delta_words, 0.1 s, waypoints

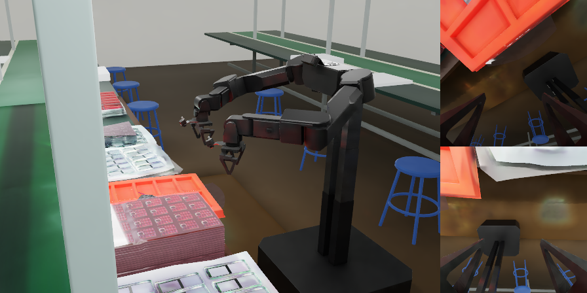R -82 679 1959, -1 100 0, -37 0 93, 99. L 48 669 1608, 0 100 0, 28 0 96, 99. Base. Camera 812, 0 34 94, 100 0 0

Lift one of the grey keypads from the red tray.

R right 0 tipaway 0 close 1 L tipaway 0 B514499500
